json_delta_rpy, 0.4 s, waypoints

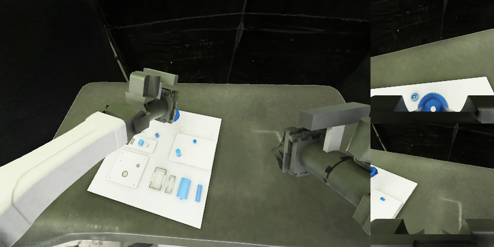R 332 -248 160, 78 12 -62, 16 -99 1, 30. L 506 56 91, 71 -28 -65, -37 -93 0, 29. Camera 189 -28 543, 51 5 -86, 1 -100 -5

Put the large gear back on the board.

{"right": {"rotation": {"roll": 0.1, "pitch": 0.1, "yaw": 0.0}}, "left": {"position": {"x": -4.5, "y": -74.5, "z": -5.3}, "rotation": {"roll": -0.1, "pitch": -0.3, "yaw": -6.9}, "grip": 0.00}}
